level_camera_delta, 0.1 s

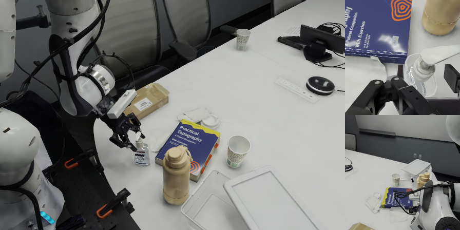R -127 765 629, 61 74 -26, -39 0 -92, 60. Camera 888, 0 70 71, 100 0 0

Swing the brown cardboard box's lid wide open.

R499495501500500500501
